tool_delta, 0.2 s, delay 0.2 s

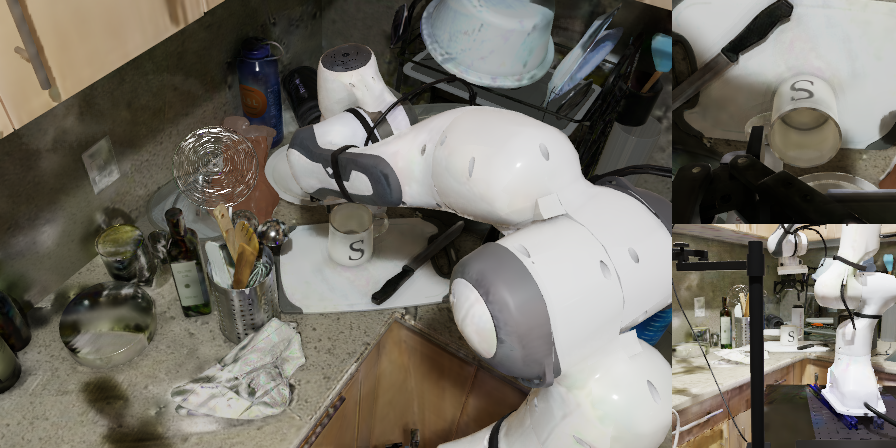R 35 806 789, 6 99 14, -99 8 -14, 88. Camera 1206, 0 73 68, 100 0 0

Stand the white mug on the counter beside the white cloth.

R443519548495503503500
